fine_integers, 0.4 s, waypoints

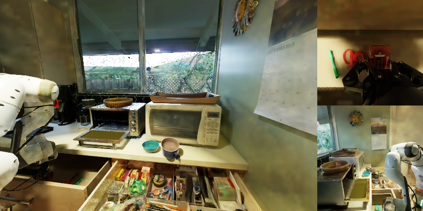R 246 399 36, -1 -2 -100, -35 94 -1, 57. Camera 25 -580 689, 86 48 -19, 49 -87 0
24611,39896,3604,5537,-30774,244,5701

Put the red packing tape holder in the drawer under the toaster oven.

25028,41382,3217,5609,-30887,27,1815
